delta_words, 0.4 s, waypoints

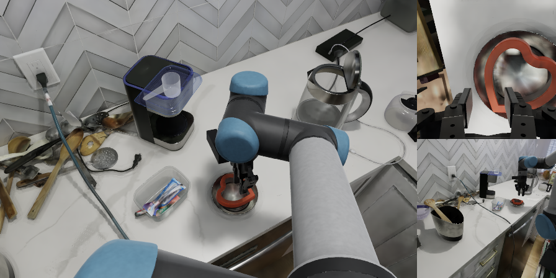R 89 698 364, 2 97 -26, -29 25 92, 32. Camera 819, 1 81 58, 100 -1 0

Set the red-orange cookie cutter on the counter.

R right 3 down 67 near 17 tipaway 0
